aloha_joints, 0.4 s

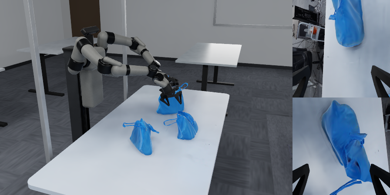R joints -64 22 -60 -75 8 45 -41, 612 -69 189, 40 17 -90, 90 -25 35, 89. L joints -68 47 -79 -94 15 9 -11, 556 93 207, 63 -46 -63, -72 -5 -69, 89. Camera 1002 -1654 820, -32 88 -34, 94 34 0
[-1.188, 0.827, -1.374, -1.639, 0.254, 0.165, -0.188, 0.99, -1.123, 0.387, -1.043, -1.313, 0.146, 0.791, -0.724, 0.99]

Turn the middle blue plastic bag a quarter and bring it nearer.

[-1.046, 0.625, -1.326, -1.491, 0.204, 0.221, -0.068, 1.00, -1.163, 0.341, -1.073, -1.137, -0.006, 0.682, -0.821, 1.00]
